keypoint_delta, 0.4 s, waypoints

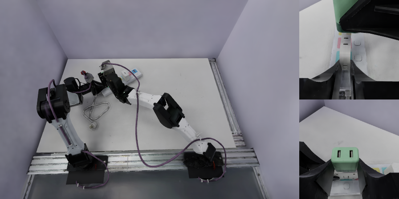R -255 711 587, -56 11 82, 83 -1 56, 41. L -286 796 575, 80 11 59, 60 -2 -80, 16. Camera 857, 1 86 51, 100 -2 0

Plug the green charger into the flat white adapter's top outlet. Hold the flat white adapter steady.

R495512502534500522465501476 L500500500490500513509499487
